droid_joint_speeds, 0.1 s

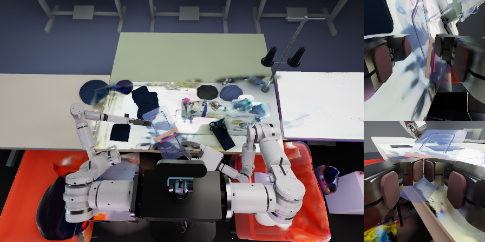R joints -31 90 83 83 -57 -101 -18, 397 17 20, 52 84 -13, 85 -53 0, 17. L joints -118 -84 69 -84 -65 114 17, 529 239 72, 9 -89 -44, -50 -43 75, 55. Camera -129 -10 1393, 46 2 -89, 2 -100 -1

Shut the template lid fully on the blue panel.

[0.00, 0.00, 0.00, 0.00, 0.00, 0.00, 0.00, 0.83, 0.08, -0.03, -0.07, -0.18, -0.12, 0.03, 0.25, 0.46]
